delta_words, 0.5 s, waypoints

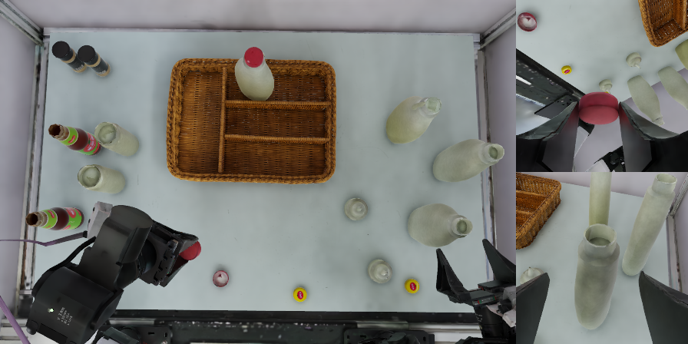R 398 791 -68, -22 5 97, 97 -6 23, 84. L -129 714 -57, 25 94 23, 42 -32 85, 37. Camera 1008, 0 99 11, 100 0 0

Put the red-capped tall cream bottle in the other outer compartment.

R right 3 down 32 near 4 tipnear 2 cw 2 tipleft 3 open 1 L close 11
